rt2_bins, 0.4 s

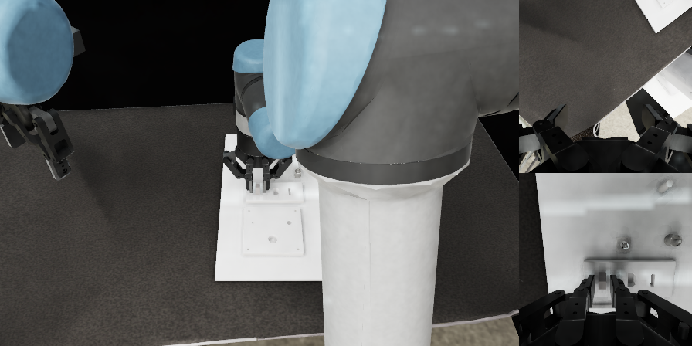R 510 -35 39, 0 0 -100, -7 -100 0, 19. L 326 254 311, 1 2 -100, -66 -75 -2, 85. Camera -117 6 717, 69 -5 -72, -7 -100 0

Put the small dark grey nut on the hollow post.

0 128 128 139 128 129 128 150 128 128 128 128 128 128 0
